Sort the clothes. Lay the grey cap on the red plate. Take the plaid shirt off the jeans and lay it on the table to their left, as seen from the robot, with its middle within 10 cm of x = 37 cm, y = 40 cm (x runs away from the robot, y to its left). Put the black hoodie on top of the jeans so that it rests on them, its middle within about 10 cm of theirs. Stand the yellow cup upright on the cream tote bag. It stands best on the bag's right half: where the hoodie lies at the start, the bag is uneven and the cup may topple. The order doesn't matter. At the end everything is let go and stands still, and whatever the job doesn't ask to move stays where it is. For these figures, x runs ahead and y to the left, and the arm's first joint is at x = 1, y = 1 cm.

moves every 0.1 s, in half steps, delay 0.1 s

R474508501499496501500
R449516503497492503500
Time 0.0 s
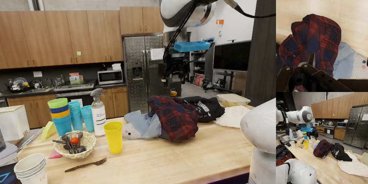C515 R535537391501600505410503456089e602477289

R403528506496486504488
R371536509491480505488
R346542512490478507482
R335542517487476506492
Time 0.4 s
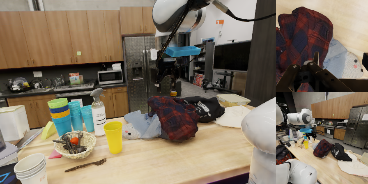C515 R524541391499600504413501450077e600474294

R329542519487476506485
R325540520485476508493
R323540519485474508485
R322542517485474508492
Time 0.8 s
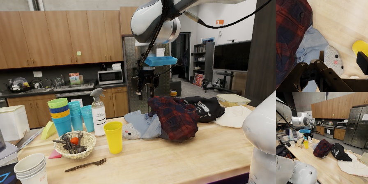C515 R498549392495600500421496438061e589468311

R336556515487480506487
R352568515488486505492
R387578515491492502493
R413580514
